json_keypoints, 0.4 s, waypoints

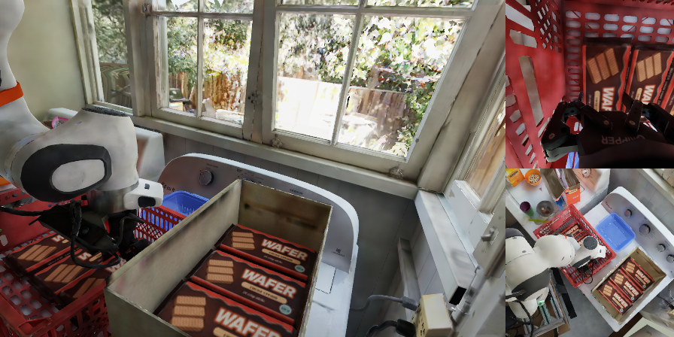R 379 66 41, -2 0 -100, -27 96 1, 87. Camera 240 -392 482, 70 60 -38, 68 -73 11
{"arm": {"points": [380.9, 66.3, 161.2, 393.0, 14.5, 40.9, 364.1, 118.0, 41.5]}}

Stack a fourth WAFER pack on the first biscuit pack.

{"arm": {"points": [381.9, 67.0, 159.9, 390.7, 34.4, 39.9, 371.8, 99.9, 40.0]}}
